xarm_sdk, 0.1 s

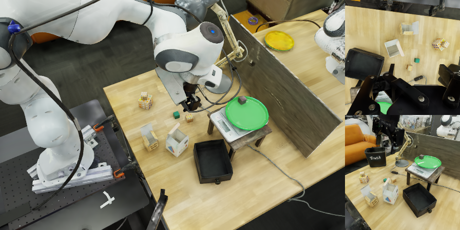R 420 -97 334, -14 22 -97, 0 97 22, 88. Camera 110 -613 1103, 27 50 -82, 88 -48 0
arm.set_servo_cartesian([420.3, -97.3, 333.6, 167.0, -7.6, -178.3])
arm.set_gripper_position(843)

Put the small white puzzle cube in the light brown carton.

arm.set_servo_cartesian([419.4, -89.1, 327.4, 167.4, -7.8, -178.9])
arm.set_gripper_position(540)
